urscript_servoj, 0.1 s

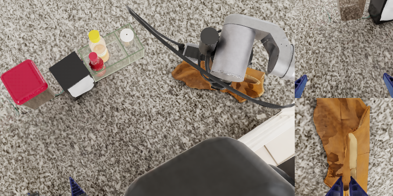R joints -22 -54 30 -116 -45 96 -87, 289 -300 106, 7 -8 -99, 66 -74 11, 9. L joints 50 17 -12 -140 11 28 94, 238 223 145, 80 -11 -60, -14 -99 0, 103. Camera 148 7 1146, 16 -9 -98, -49 -87 0
servoj([-0.3859, -0.9362, 0.5232, -2.0250, -0.7807, 1.6696, -1.5122]) # right
rq_move(232) # right
servoj([0.8721, 0.3015, -0.2038, -2.4455, 0.1841, 0.4914, 1.6371]) # left
rq_move(0) # left

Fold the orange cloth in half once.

servoj([-0.3434, -0.9001, 0.6889, -2.1491, -0.5230, 1.6689, -1.3452]) # right
rq_move(255) # right
